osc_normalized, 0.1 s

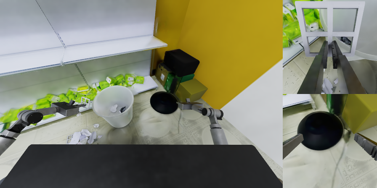R 651 -392 326, 73 1 -69, 2 -100 1, 92. L 564 472 405, 66 -35 -67, -40 -91 8, 7. Base. Camera 144 1 1023, 66 0 -75, 0 -100 0

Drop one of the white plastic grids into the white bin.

[0.000, 0.000, 0.000, 0.000, 0.000, 0.000, -1.00, 0.015, -0.222, 0.153, -0.039, -0.027, -0.114, 1.00, 0.000, 0.000, 0.006]
